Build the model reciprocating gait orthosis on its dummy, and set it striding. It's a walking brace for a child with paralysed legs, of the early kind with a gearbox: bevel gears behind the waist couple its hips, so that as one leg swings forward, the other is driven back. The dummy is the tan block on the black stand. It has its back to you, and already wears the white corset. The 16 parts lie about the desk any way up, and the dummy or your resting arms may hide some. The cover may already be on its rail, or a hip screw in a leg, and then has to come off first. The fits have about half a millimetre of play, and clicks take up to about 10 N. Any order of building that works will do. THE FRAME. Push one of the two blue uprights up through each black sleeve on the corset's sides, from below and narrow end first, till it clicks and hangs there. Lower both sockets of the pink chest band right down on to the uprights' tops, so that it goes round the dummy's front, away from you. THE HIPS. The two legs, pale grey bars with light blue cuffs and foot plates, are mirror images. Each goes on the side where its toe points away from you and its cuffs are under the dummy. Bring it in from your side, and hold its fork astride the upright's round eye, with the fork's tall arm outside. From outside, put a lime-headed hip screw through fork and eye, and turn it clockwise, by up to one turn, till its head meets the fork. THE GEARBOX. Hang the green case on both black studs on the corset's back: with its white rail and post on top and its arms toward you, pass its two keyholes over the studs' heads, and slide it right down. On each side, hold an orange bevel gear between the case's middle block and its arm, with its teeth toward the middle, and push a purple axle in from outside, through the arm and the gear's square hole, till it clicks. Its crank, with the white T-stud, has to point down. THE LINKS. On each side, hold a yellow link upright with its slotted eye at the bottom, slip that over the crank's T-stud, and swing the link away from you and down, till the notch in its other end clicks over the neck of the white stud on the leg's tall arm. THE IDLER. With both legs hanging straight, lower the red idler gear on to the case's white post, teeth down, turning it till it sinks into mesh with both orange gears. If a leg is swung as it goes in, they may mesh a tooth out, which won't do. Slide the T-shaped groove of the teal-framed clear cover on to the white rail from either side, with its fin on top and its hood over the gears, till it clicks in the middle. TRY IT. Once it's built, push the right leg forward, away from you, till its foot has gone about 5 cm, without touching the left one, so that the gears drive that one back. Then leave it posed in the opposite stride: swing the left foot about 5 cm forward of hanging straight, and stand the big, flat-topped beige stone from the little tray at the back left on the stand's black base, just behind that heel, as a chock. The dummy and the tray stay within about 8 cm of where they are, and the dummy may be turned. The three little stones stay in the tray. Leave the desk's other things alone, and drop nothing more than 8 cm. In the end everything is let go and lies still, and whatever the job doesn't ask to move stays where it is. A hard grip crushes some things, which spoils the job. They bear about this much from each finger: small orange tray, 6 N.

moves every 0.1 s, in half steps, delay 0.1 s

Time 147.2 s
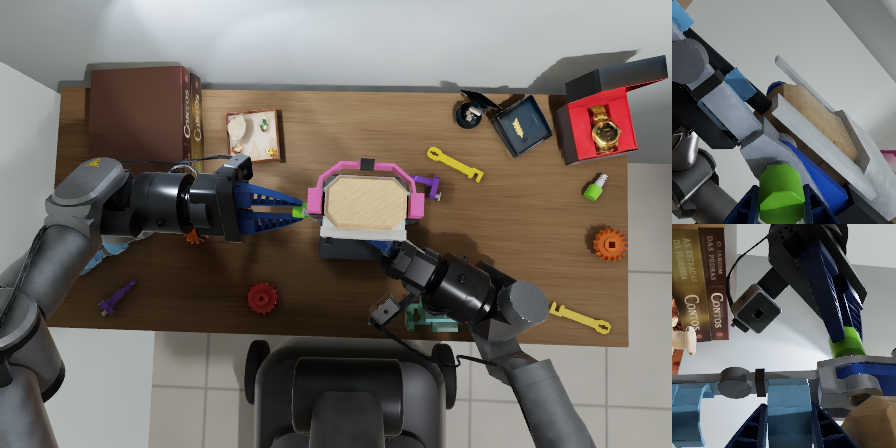C586 R495676262413493549500401486022e574651171 L481664263600498495503431573021e408622223

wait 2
L501500498499500502490
L503500499500500504490
L503500499537500503490
L501500498576500500490
L503500499585500496490
L502500501584500495490
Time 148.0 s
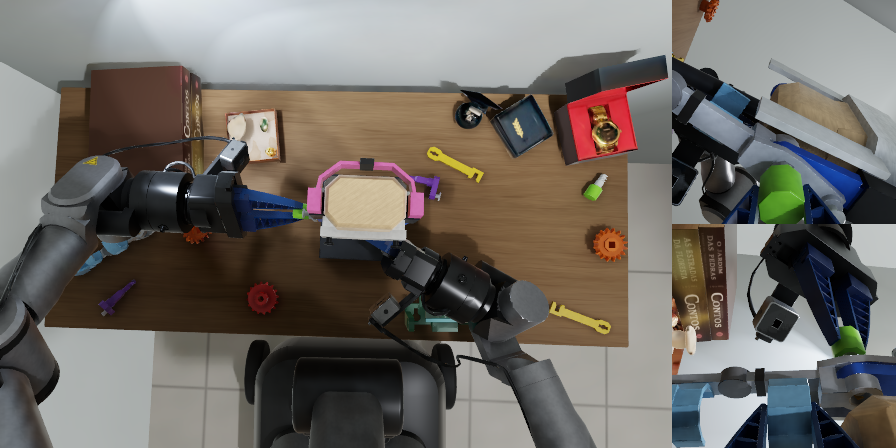C586 R496676262413493549500401486022e574651171 L482665263600501495502407536021e407622222

L502498501585500496490
L502498501585500496490
L502498504585498496490
L502498505586498494488
L501496507586498494489
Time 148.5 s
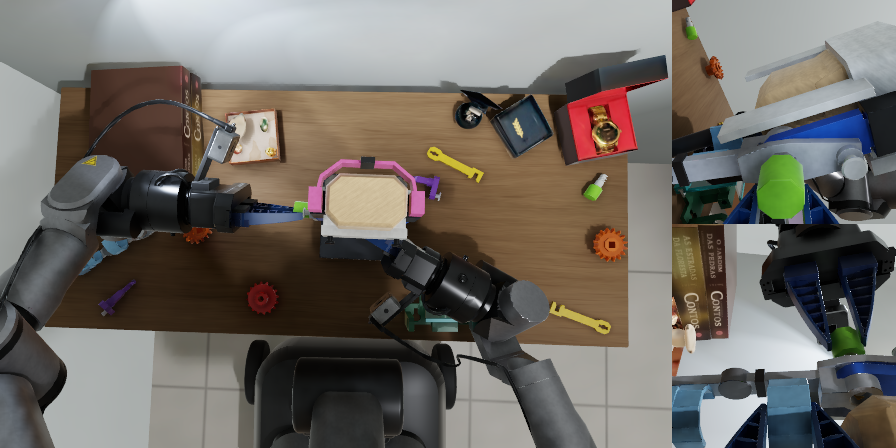C586 R496676262413493549500401486022e574651171 L482666262600501494498411455013e406623220

L502494508585498496500
L502490508586498494500
L502488508586500494500
L502488508586500494500
L502486508587500492500
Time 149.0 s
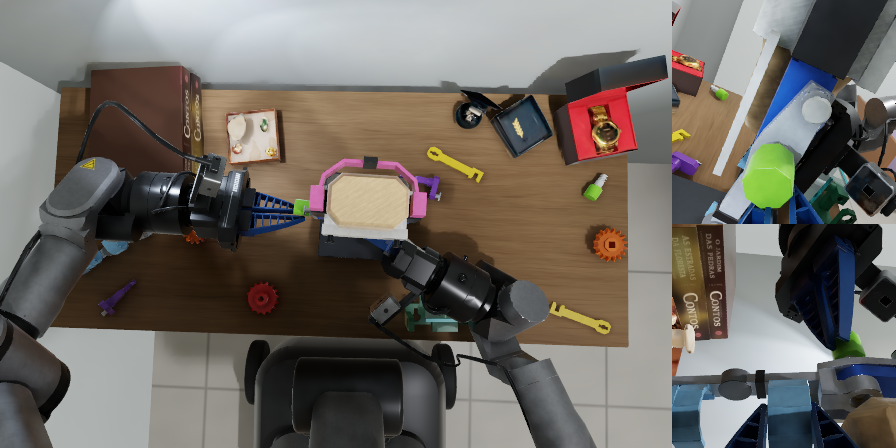C586 R496676262413493549500401486022e574651171 L482668263600502494495472404008e405625217

L502484508586500491500
L502482508586500491500
L505480507588500490500
L505480507588500490500
R501504503 L506478506587502492500
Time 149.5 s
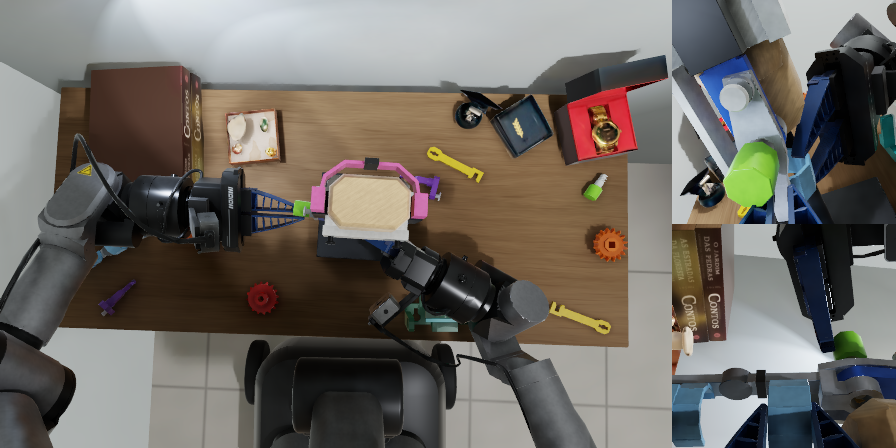C586 R495675262413493549501401486022e574651171 L482669264600503495494551414006e404628214

R501504503 L507476504587502492500
R501504503 L508476502563502490500
R502504504 L510476499540502490500
R502504501 L510476499533504494500
R502504501 L511476497533504494500e497492505
